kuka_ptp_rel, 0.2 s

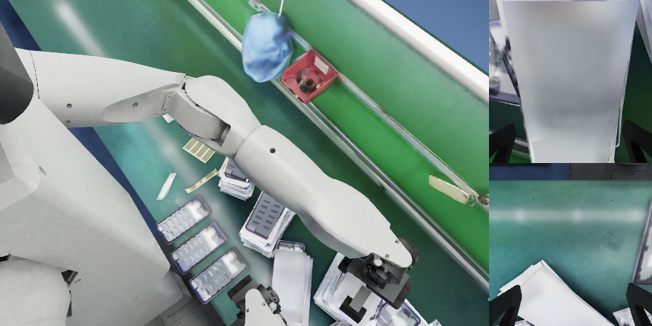R joints -32 -72 86 129 61 21 62, 232 -237 90, 0 0 -100, -5 100 0, 89. L joints 59 -8 -87 -68 -36 2 75, 476 -337 177, 10 -15 -98, -24 96 -17, 89. Camera 202 -232 940, 25 35 -90, 82 -58 0

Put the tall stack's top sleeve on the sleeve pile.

R: GRIP(90.0)
L: PTP_REL {A1 -0.37, A2 -0.09, A3 -0.35, A4 0.96, A5 -0.24, A6 -0.47, A7 -0.92}
L: GRIP(90.0)
